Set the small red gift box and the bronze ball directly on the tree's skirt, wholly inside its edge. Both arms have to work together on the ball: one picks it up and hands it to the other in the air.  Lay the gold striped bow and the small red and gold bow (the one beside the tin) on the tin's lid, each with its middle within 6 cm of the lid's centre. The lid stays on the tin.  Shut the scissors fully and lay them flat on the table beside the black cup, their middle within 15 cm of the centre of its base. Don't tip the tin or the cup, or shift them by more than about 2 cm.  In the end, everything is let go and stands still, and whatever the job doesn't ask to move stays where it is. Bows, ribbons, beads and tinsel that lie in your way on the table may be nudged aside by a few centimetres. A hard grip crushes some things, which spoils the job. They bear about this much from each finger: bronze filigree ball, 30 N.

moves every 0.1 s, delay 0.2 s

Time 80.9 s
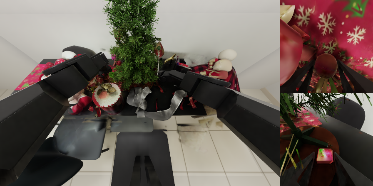C561 R516641378426539554559500581052e578573299 L424642370489599504564504577060e426558304

L504497503501501499492
L501498502501500500492
L500499501500500500495
L500500501500500499506
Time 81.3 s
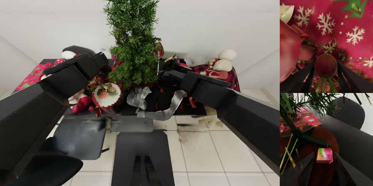C561 R516641378426539555559500580054e578573299 L425641370489599504564504577053e426558304

hold
hold
hold
hold
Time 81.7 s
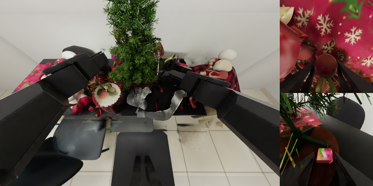C561 R516641378426539555559500580054e579573299 L425641371489599505564503577053e426558304

R508497494
R517493487
R525488480
R532491477498501502500
R515495481491502505495
R499496489486504508495
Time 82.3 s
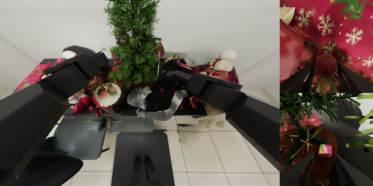C561 R523638374426541554559500581054e588572296 L425641371489599505564503577053e426558304

R491497494485504509492
R489500493485504509492
R488503494484505509492
R488504493483505509492
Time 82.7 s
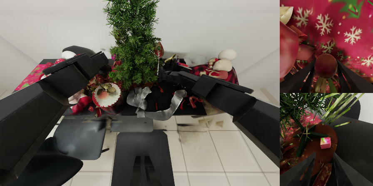C561 R526637370426545550563521575045e594573292 L425641371489599505564503577053e426558304

R490504494484505509492
R493505495484505508492
R493506495483505508492
R492504496483506508492e492515492
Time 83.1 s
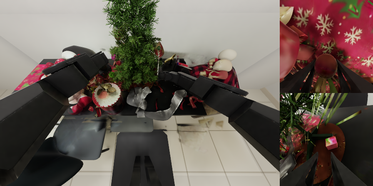C561 R521637368423547543563545563032e592576291 L425641371489599505564503577053e426558304

R492505496484506508492e493516492
R490503495484506511492
R491505494483505508492
R493504496483506508492
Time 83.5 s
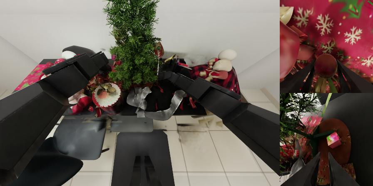C561 R518637366421549537561563548021e590579290 L425641371489599505564503577053e426558304

R491503495484505508494
R489504495484505508495
R483505498489504506495
R479507500495502504495
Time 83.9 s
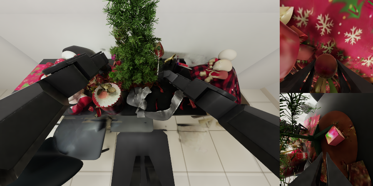C561 R515639365418549529555580524008e587582289 L425641371489599505564503577053e426558304

R476508502497501502500
R477506505
R487503505
R490500505
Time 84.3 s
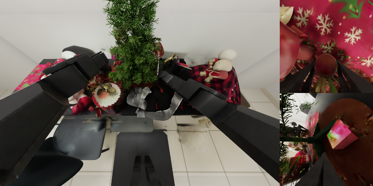C561 R507642364416548527553584516000e580584290 L425641371489599505564503577053e426558304

R491498506
R491497505
R492495501
R497496498
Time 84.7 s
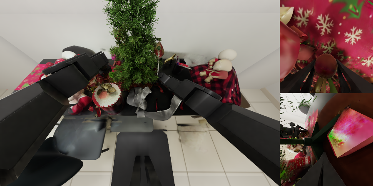C561 R502644364416547527552584514000e576584291 L425641371489599505564503577053e426558304

R499496497e505506494
R497496494e505507493
R497498492
R498500490
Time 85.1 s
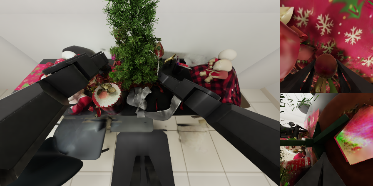C561 R501643364417549528554583515000e576585291 L425641371489599505564503577053e426558304

R497501489
R497501488
R497501488
R497502489
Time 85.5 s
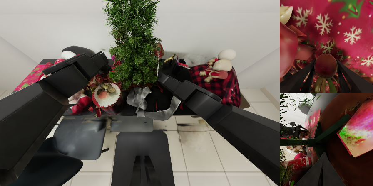C561 R500642363417548528553583515000e577586289 L425641371489599505564503577053e426558304

R498502492
R499503494
R499503495
R499503495
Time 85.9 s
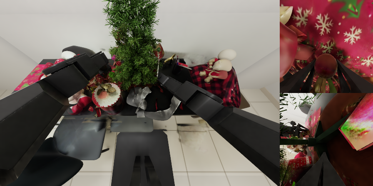C561 R500642361417548528553583515000e578587288 L425641371489599505564503577053e426558304

R500503495
R499503495
R499502496
R500502498
R500502498
R500502499
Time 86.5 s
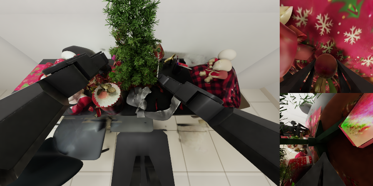C561 R500642360417547528552584515000e579587287 L425641371489599505564503577053e426558304

R500502499
R501502499
R501502499
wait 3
R511500501 L502490499
R522498502 L503478498
R534496505 L505468502
R543494509 L499462504502502501500
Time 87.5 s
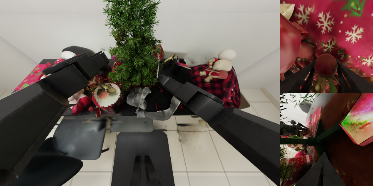C561 R500642360416547527552584515000e579587287 L425640370489599503563504578053e426558304

R536492513502503500500 L499471504502502501500
R534487511505502501500 L502473500503503500500
R535485508506501502500 L503472492503503499500
R538487508505502501500 L500472493504503499500
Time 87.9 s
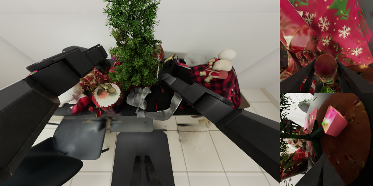C561 R513642358416548526553583517000e588586284 L428628370491599504563503577053e419553303

R542488506507502500500 L501473493504507499500
R538483503510499501500 L507475492503512498500
R540482502510499501500e523497486 L505474490503513498500
R530488506506502500500e515499490 L500483493503508500500
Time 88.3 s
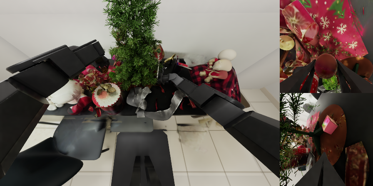C561 R523639358415545527551583523000e594585282 L429620367493599507566500575053e411551300

R528486503507502502507 L500484493503509500500
R528480497511498502507 L503484491501512499500
R540480496512499501507 L500478490502513499500
R532487501508501500500 L495484495502507500500
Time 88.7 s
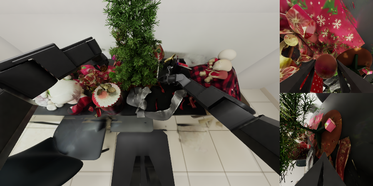C561 R533635355413541528548581533000e601585277 L431614364496599510576496565053e405547297

R523486496508501500512 L498486493502508500500
R519478488513498501512 L502484490502512500500
R521477483513497501507 L500479489503513500500
R528475480515498501514 L498474488504514500500
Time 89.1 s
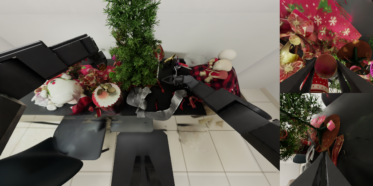C561 R543631352412536530547576544007e609583272 L432608361500599511584494554053e400543294

R523469473519497502514 L500473485505517499500
R516467466519496502520 L501470483506519500500
R511466465518495502514e522495464 L500470482506518500500e478477480
R503465470517495503519e516498469 L506474477505514498500
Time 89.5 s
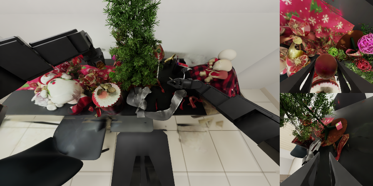C561 R551622338409527531542564565029e619580260 L434598356506599516594489532053e392536288

R499466476517497503512 L510478472504511496500
R499471480514497502507 L513484472503510496500
R498472480513497502511 L515485472503507494500
R495473480514497501511 L517487469502505493500
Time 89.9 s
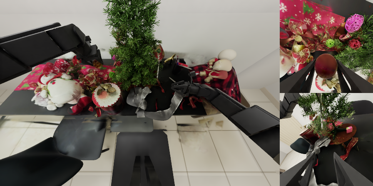C561 R551613324406519530535549580049e626579247 L437588347513597519598484513053e385531281

R492472477513497503506 L517489465502505493500
R496479488509498502500 L510497475500504495500
R494480489509498501509 L511496476500504495500
R490476487513498501509 L515493472501503493500
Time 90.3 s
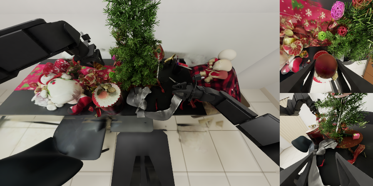C561 R548606313405513527530537588060e628579238 L444583337524595521597475505053e380531275

R485473479514497503505 L518491465501504493500
R490480488509498503500 L510495475500503496500
R486480491508498503505 L514495478501504495500
R480478490511498502505 L518496475501503493500
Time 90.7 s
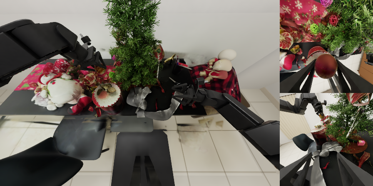C561 R544600305403510524526525593068e628580233 L450580328533592520594466501053e378533271

R472475484513497504500 L523496468500505492500
R480481491508498504500 L514497478500504495500
R481482495507498504500 L515498481501503495500
R478483496509498502500 L522499478500502492500
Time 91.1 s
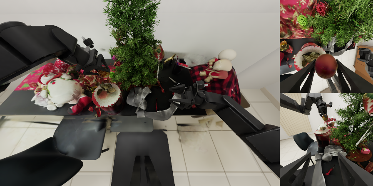C561 R537596300403507522522514596072e627582230 L458578320542589518591458498053e377536269

R469480492510498503500 L530500471499505491500
R480484496507499504500 L521500481500504494500
R487488497505499503500 L523500483500504494500
R489493501504500501500 L526501481499503492500
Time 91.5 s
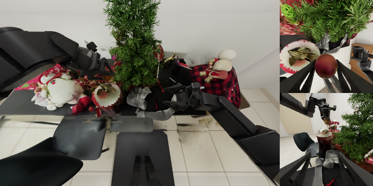C561 R527590295402503519519505598072e622588229 L466577313552584517586449495053e378541269

R485489499504499503500 L536502476498505489500e517544506
R490491501503499503500 L523502483499504493500e514537503
R495494502 L525502483499503492500
R499496504 L526501483500502492500
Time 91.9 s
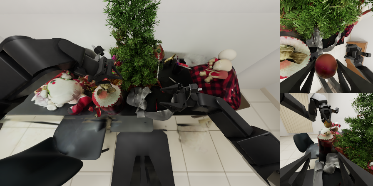C561 R523588294402501518518501598072e619590229 L476577307561578514579440492053e382551271

R499496504 L535502478499505490500
R498496504 L524503482499504493500
R499496504 L521505486499502495500e519531501
R499497504 L525509488499502494500e524535502
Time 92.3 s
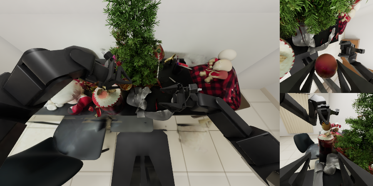C561 R522588293402501518518501598072e619591229 L487577301570571510572431490053e389563273

R499497504 L540510481498505491500
R499498504 L522508486498503495500
R500498503 L516511492
L516516495
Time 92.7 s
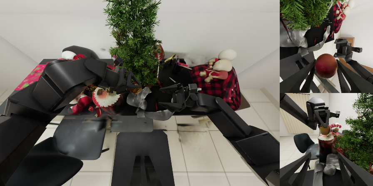C561 R522588293402501517517501598072e619591229 L497579298575566509566426490053e397573274

L519517494499501499500
L517515495
L510516497
L507510497
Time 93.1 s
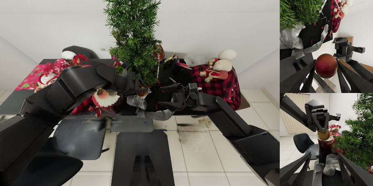C561 R522587294402500517517500598072e619591230 L504582297577563508564424487053e402578276

L506509497
L505510498
L506511498
L506510498
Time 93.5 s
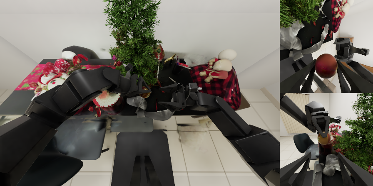C561 R522587294402500517517500598072e619591230 L507585297577563508564424488053e405580277

L506510498
L506510498
L504508497
L501506498
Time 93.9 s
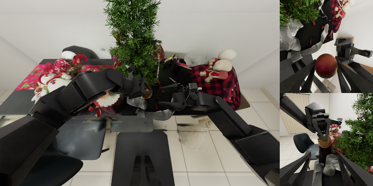C561 R522587294402500517517500598072e619591230 L509587297577563508564424488053e407581277

L500504498
L500505498
L500504498
L500504497
L500504498
L500502498
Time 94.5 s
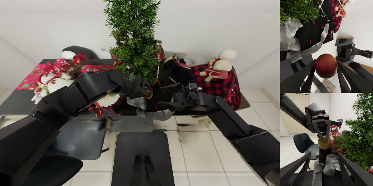C561 R522587294402500517517500598072e619591230 L510588297577564508564424488053e407582277

hold
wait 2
R489501501
R479501503
R473498502
